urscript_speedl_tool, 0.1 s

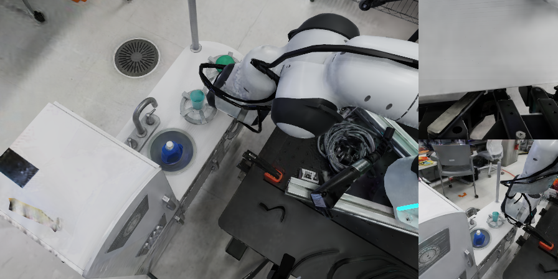R 158 1128 560, 1 98 21, 53 -19 83, 23. Camera 1081, 0 94 35, 100 0 0

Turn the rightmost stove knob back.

speedl(in_tool([0.000, 0.000, 0.000, 0.00, 0.00, 0.00]), a=5)
rq_move(191)
